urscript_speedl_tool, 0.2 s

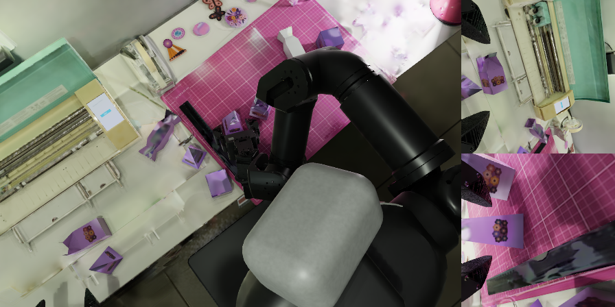R 7 1084 306, -15 75 64, -97 0 -24, 71. L -366 891 -136, -21 56 80, 97 1 25, 92. Camera 1130, 0 98 19, 100 0 0

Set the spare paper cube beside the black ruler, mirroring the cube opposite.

speedl(in_tool([0.003, 0.001, -0.002, -0.02, 0.00, 0.00]), a=5) # right
rq_move(58) # right
speedl(in_tool([0.000, 0.000, 0.000, 0.00, 0.00, 0.00]), a=5) # left
rq_move(0) # left
